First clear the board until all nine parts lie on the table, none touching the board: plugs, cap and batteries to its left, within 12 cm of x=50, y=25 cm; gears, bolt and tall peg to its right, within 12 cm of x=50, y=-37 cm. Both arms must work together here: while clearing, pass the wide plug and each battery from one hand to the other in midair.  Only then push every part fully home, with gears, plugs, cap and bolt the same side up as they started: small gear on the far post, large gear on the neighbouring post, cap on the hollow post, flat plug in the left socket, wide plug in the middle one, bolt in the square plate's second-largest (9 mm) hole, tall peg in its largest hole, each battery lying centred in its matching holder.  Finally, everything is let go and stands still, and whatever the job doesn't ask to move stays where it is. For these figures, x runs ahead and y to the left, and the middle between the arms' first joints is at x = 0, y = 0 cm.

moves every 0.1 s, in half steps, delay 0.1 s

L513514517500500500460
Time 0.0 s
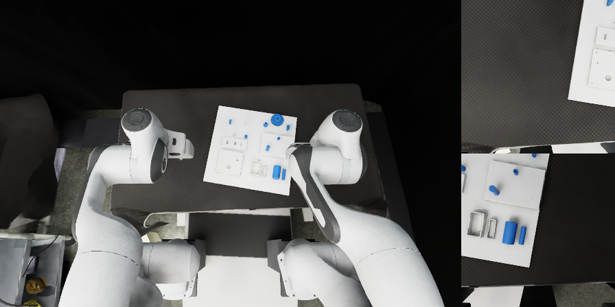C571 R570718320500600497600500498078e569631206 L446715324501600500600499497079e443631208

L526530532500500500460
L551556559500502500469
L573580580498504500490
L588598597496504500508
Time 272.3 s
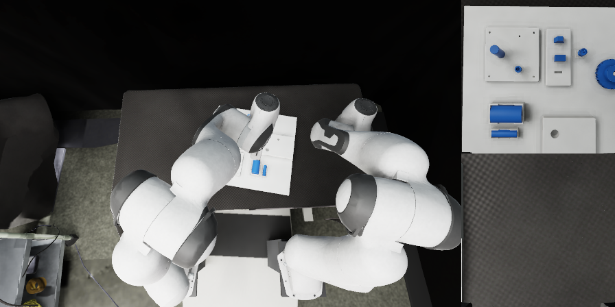C571 R605757352501600500598499481076e578629267 L527743350500600500519500598078e467631266

hold
hold
hold
hold
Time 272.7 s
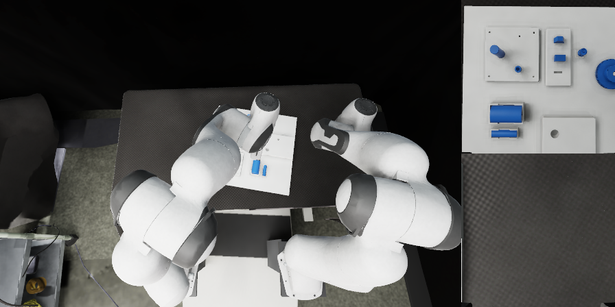C571 R605757352501600500598499481076e578629267 L527743350500600500519500598078e467631266

hold
hold
hold
hold
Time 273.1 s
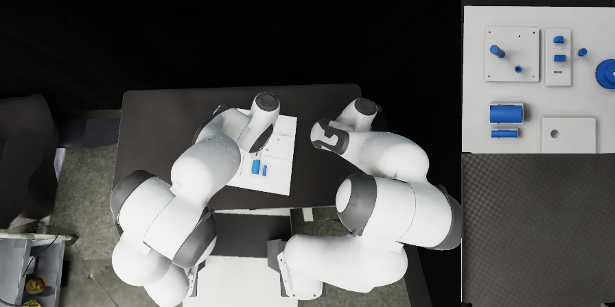C571 R605757352501600500598499481076e578629267 L527743350500600500519500598078e467631266

done
